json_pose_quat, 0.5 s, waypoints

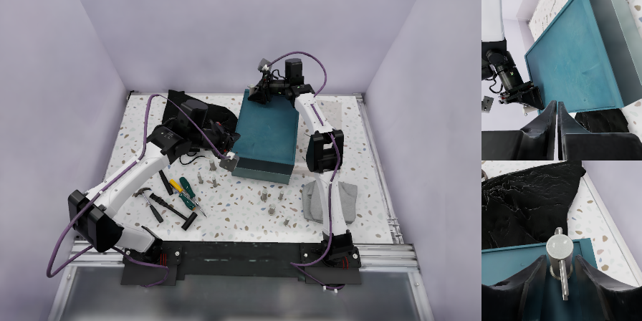R 586 -33 180, 26 93 -24, 96 -27 0, 33. L 302 14 285, 22 -84 -49, -50 33 -80, 0. Camera -184 -15 979, 50 2 -87, 2 -100 -1
{"right": {"position": [0.586, -0.033, 0.180], "rotation": [0.373, -0.628, -0.477, -0.488], "gripper": 0.033}, "left": {"position": [0.302, 0.014, 0.285], "rotation": [0.038, 0.284, -0.816, 0.502], "gripper": 0.000}}

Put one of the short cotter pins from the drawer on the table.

{"right": {"position": [0.538, -0.126, 0.223], "rotation": [0.266, -0.690, -0.499, -0.452], "gripper": 0.034}, "left": {"rotation": [0.038, 0.285, -0.816, 0.502]}}
